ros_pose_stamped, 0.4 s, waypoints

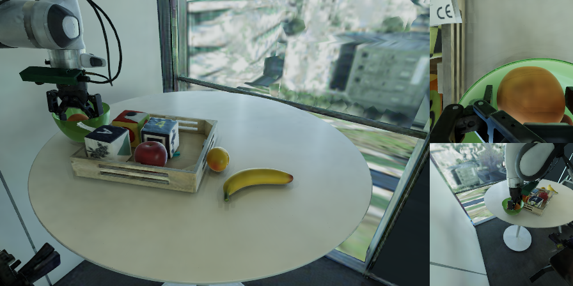R 513 284 44, -11 -5 -99, -45 89 1, 82. Camera 166 -416 398, 72 48 -50, 57 -82 3
pose: {position: {x: 0.5133, y: 0.2841, z: 0.0440}, orientation: {x: 0.233, y: -0.970, z: 0.009, w: 0.060}}
gripper: {position: 0.0815}

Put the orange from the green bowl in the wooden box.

pose: {position: {x: 0.5167, y: 0.2841, z: 0.0442}, orientation: {x: 0.237, y: -0.970, z: 0.011, w: 0.060}}
gripper: {position: 0.0812}
